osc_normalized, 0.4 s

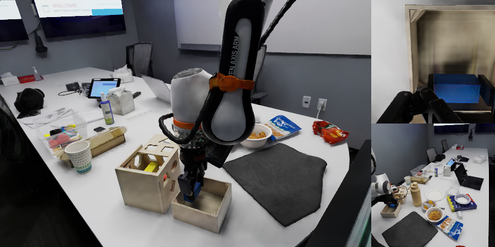R 430 228 53, 1 0 -100, -34 94 0, 60. Camera 68 550 495, 69 -59 -42, -68 -73 -9

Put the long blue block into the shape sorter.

[0.031, 0.098, 0.424, 0.003, 0.005, -0.285, 0.53]
